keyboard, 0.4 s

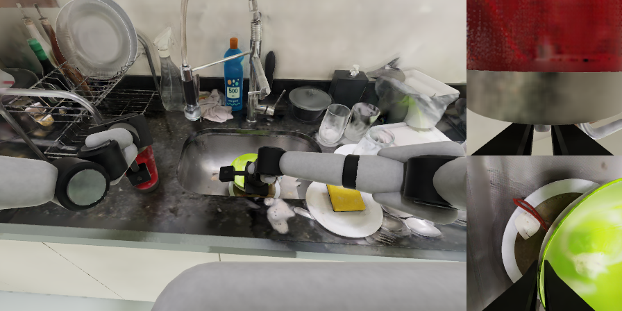R 55 611 434, -12 97 21, 7 -21 98, 5. L -254 330 412, -41 36 84, -90 0 -44, 15. Base. Camera 529, 0 72 69, 100 1 0

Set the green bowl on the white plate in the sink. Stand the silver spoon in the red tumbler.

R> a3 f1 x5 L> f2 x15
